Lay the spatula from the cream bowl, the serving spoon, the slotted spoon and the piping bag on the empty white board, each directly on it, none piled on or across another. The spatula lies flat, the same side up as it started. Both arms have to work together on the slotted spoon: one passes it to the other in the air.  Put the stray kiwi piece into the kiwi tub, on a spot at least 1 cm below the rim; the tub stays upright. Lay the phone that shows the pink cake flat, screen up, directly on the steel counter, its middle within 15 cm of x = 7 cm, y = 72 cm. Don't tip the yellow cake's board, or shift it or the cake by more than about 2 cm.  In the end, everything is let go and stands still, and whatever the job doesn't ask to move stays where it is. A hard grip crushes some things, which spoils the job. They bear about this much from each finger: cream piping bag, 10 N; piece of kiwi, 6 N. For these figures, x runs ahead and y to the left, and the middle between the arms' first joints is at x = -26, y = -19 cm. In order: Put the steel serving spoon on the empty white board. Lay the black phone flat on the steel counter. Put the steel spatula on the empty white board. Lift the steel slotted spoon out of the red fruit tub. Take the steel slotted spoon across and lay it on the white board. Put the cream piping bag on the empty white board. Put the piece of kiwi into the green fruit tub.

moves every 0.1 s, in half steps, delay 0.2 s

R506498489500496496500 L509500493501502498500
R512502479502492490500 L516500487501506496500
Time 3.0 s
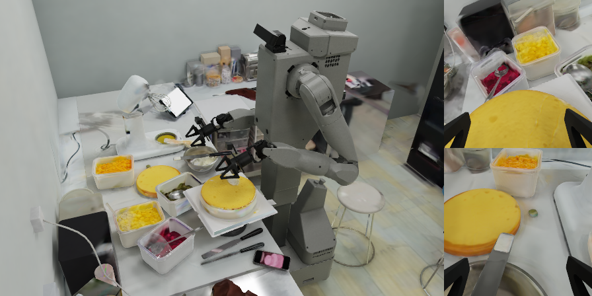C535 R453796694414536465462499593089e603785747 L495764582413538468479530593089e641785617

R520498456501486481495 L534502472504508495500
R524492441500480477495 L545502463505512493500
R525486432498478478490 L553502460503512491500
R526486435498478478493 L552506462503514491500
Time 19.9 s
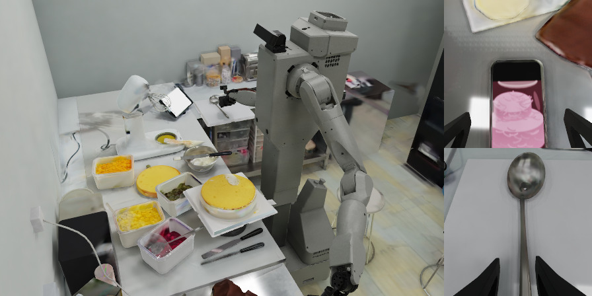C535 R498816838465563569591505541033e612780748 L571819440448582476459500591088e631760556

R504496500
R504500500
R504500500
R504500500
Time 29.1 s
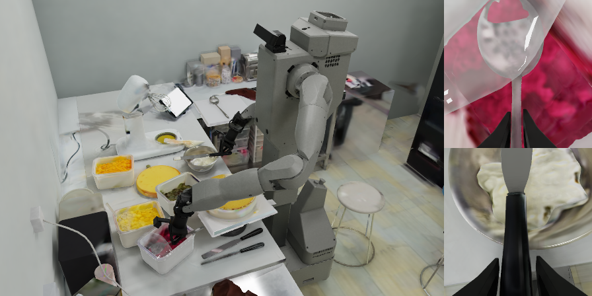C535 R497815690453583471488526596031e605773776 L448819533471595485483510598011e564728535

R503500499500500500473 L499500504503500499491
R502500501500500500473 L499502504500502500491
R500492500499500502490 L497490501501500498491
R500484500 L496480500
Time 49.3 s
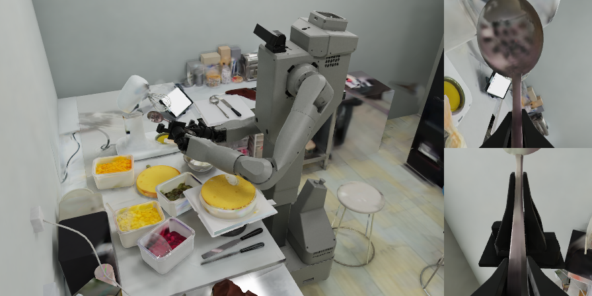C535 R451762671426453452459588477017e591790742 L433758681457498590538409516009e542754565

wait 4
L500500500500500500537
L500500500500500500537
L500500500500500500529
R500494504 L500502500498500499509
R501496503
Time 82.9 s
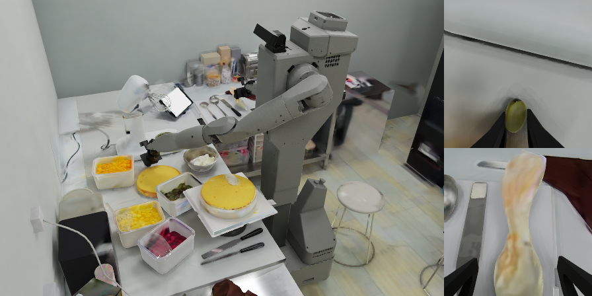C535 R528813865467564569591501542073e623772751 L396832688469584544582500558019e508744633

L497500501503500503500
L494502504507500505500
L495502502505500504495
L502504501502498501495
hold
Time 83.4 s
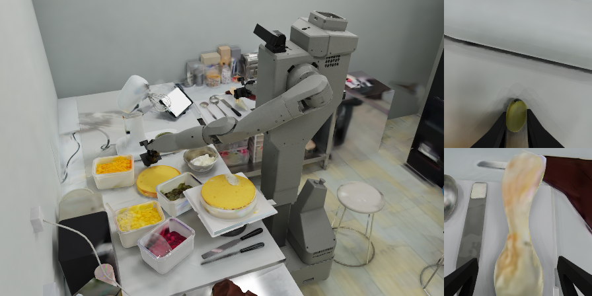C535 R528813865467564569591501542073e623772751 L395832688468583545582501557018e508744633

L503500503
hold
L500502496
hold
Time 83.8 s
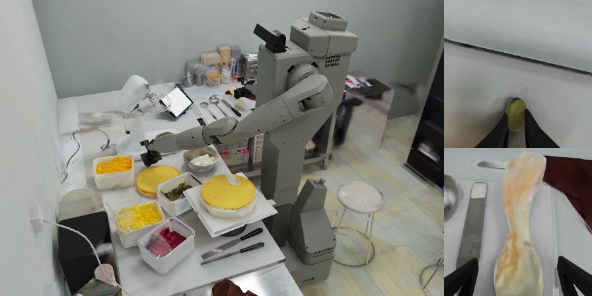C535 R528813865467564569591501542073e623772751 L396832689467583546582501557015e509745632

hold
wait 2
L500496500
L500492500
L499488497
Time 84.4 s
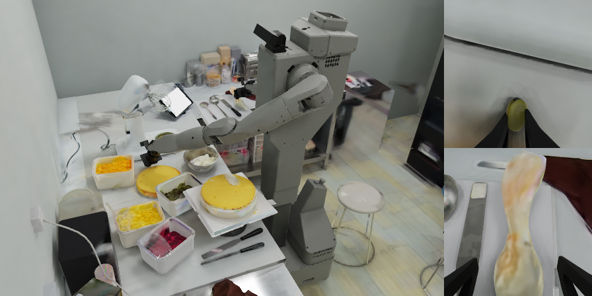C535 R528813865467564569591501542073e623772751 L396832688467583546582501557015e509745632

L498484499
L498488499
L496492499
L494496498
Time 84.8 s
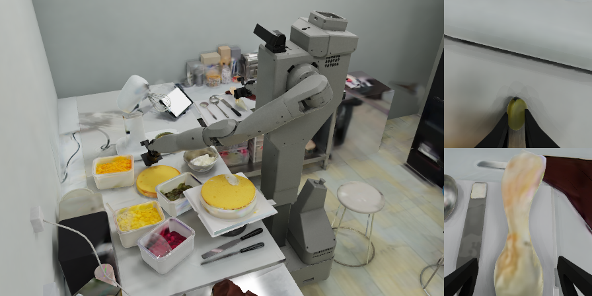C535 R528813865467564569591501542073e623772751 L397831689468583546582500557015e509745629

L496496499
L497496501
L497494503
L499496504
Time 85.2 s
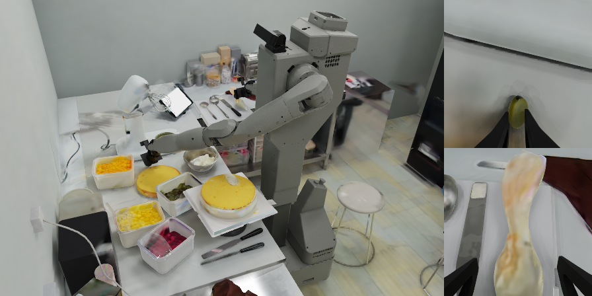C535 R528813865467564569591501542073e623772751 L396831688468583546582500558015e509745629

hold
hold
hold
hold
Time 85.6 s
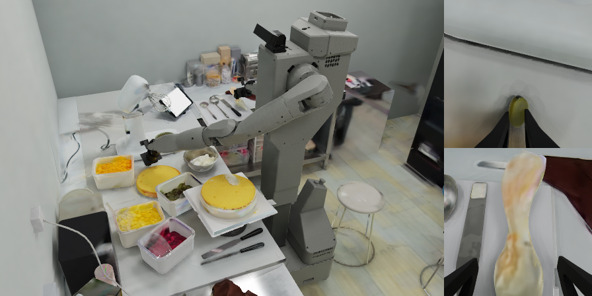C535 R528813865467564569591501542073e623772751 L396830688467583546582500558015e509745628

R493500489501498498500 L501488498
R486500480501494498500 L503478497
R473500462498490499500 L515458478504494501500
R468500454498488499500 L521448454505490504500
R478498466500492500500 L523460449503490503500e525516392
R479500465498492499500 L532466437503488503500e536522390
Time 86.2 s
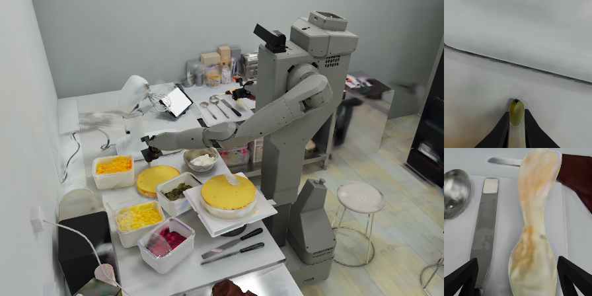C535 R524813860465564568589501546073e624772750 L398824690466581547581500558015e510745620

R471500457499490497500 L542468439505488504500
R476498466501492498500 L537484458506492502500
R472498460500490500500 L537488458506492502531
R470498455499488497500 L538480454505488504531
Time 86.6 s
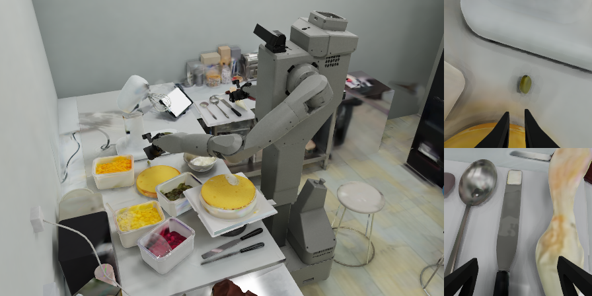C535 R518813851460565565586501552073e624772749 L402814680459578547576501564015e515748601

R463498444499486497500 L547470453507488505518
R458498440498486499500 L546478438505486504500
R461496443501486498500 L548482434505486504500
R463498444501486498500 L547484436505486504500
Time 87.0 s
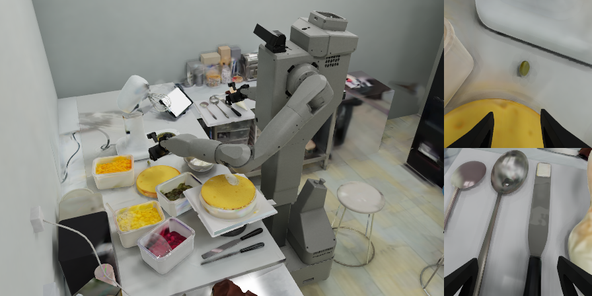C535 R511813841456566560581501559073e625772748 L409808673453575547571502570044e524753588

R463498444499488497500 L547484441503488503500
R462496446499488497500 L544480444504488501500
R461496445501486498500e506492519 L543480441506488502500
R459496442500486500500e506490524 L540480438505488504500e552496440
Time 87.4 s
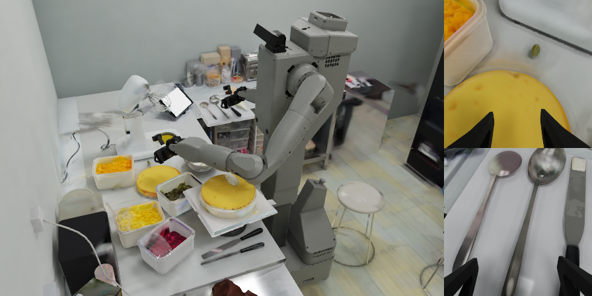C535 R504813829452568556575500566073e625772747 L417803662446571544564502577044e536757576

R458494446502486501495 L541486436501488503500e552490440
R464492453503488499495 L539484433501488503500
R461496445501486498500 L535476434503488503500
R457496442501486498500 L539478435503488503500
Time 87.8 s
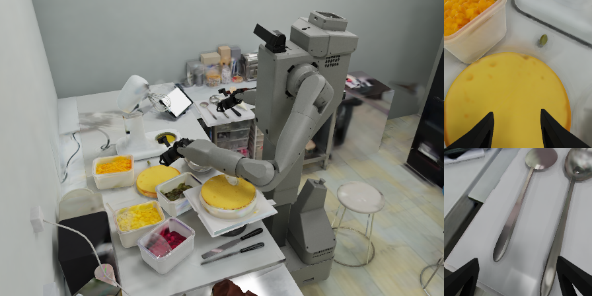C535 R496813817447568551569500572070e625771749 L424798650440569541557501582044e546757566

R457494444502486501500e490500526 L539486433501488503500
R455494443502486501500e489500530 L541488436502488501500e550482452
R457494444502486501500 L536486437502488501500e547478453
R462496448503488499500 L531478433499490502500
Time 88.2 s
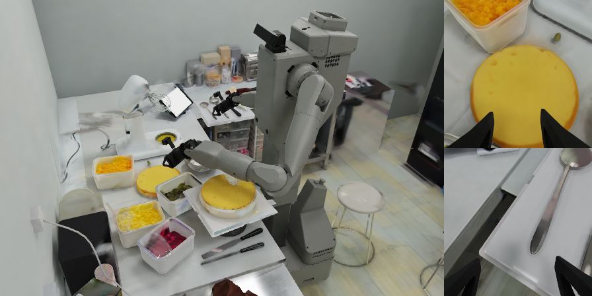C535 R488813804443569545562499579068e623772751 L431792638435566537550500587044e556756557

R461498445503486499495 L529474432499488504500
R455496437499486502495e479508522 L533476433501488503500
R456492441501486503495 L538486437502488501500
R459492444504486501500 L537488435502488501500
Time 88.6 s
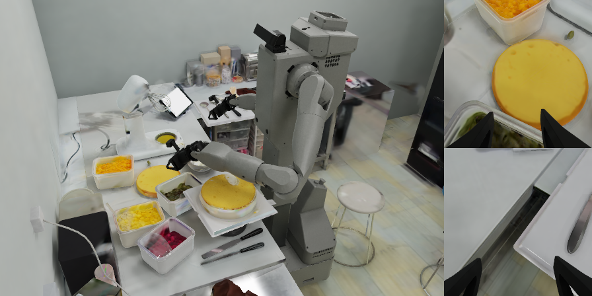C535 R481814793440569540555498584065e620773754 L436786626431564532543501590044e565752549

R457496442502486501500 L536486437502488501500e552472462
R458496440502488501500 L535480434499488502500e552468462
R457494442501488503500 L534476430499488502500
R457496442501486503500e468512518 L533474433501488503500
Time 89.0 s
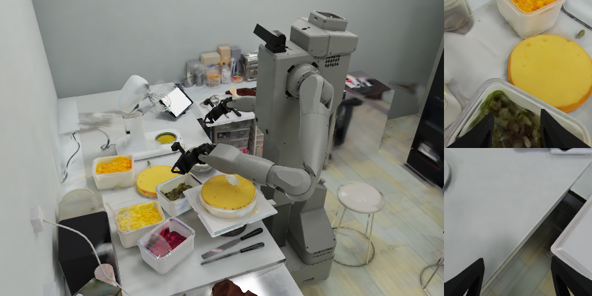C535 R473814780437569535546498589061e616775757 L443783615428563528535499594044e575749543

R457498442504486501500e466512522 L535480434499488502500
R459496444504486501500 L537484435499488502500
R457498444502488501495 L536482437500488500500
R457498442502488501495 L537480435500488500500
